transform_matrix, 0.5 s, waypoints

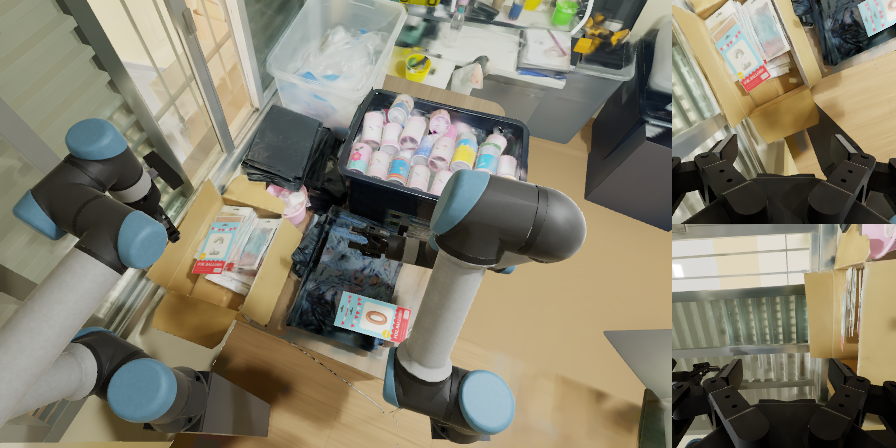R 448 -80 361, 22 97 0, -5 1 -100, 80. L 327 352 620, 1 2 -100, -66 -75 -2, 85. Camera -81 -48 1362, 50 1 -87, 3 -100 0
right matrix: 0.974 -0.046 0.222 0.448 -0.222 0.007 0.975 -0.080 -0.047 -0.999 -0.004 0.361; gripper: 0.080
left matrix: 0.750 -0.661 0.012 0.327 -0.661 -0.750 0.016 0.352 -0.002 -0.019 -1.000 0.620; gripper: 0.085

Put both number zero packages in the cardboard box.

right matrix: 1.000 -0.010 0.027 0.350 -0.029 -0.257 0.966 -0.249 -0.003 -0.966 -0.258 0.264
left matrix: 0.751 -0.661 0.012 0.326 -0.661 -0.751 0.016 0.352 -0.002 -0.019 -1.000 0.620
